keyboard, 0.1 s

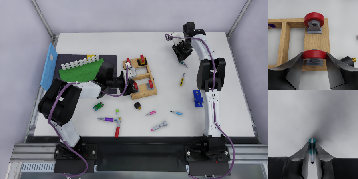R 256 933 717, -25 93 28, 73 -1 69, 13. L -12 878 503, 90 38 22, 24 0 -97, 46. Camera 955, -2 88 48, 100 2 0

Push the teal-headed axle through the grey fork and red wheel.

R> a1 r11 s4 e1 x13 L> x11
